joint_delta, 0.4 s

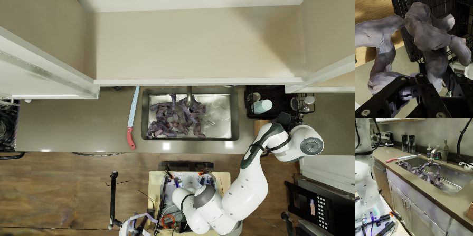R joints -27 10 -20 -97 6 137 57, 518 -530 259, 36 -37 -86, 88 -16 44, 27. Camera 420 54 1150, 9 6 -99, 5 -100 -6

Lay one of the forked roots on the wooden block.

R499489503470509519486473
